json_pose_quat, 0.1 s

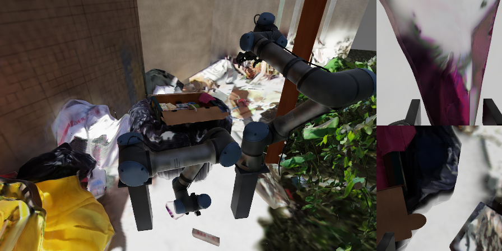R 370 -365 862, 49 1 -87, -1 -100 -2, 88. L 65 -5 49, 56 12 -82, 80 18 58, 50. Camera -803 140 1192, 85 -11 -52, -13 -99 0
{"right": {"position": [0.370, -0.365, 0.862], "rotation": [0.007, -0.967, 0.005, -0.256], "gripper": 0.088}, "left": {"position": [0.065, -0.005, 0.049], "rotation": [0.192, 0.599, 0.742, 0.233], "gripper": 0.050}}

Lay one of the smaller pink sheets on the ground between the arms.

{"left": {"position": [0.047, -0.009, 0.076]}}
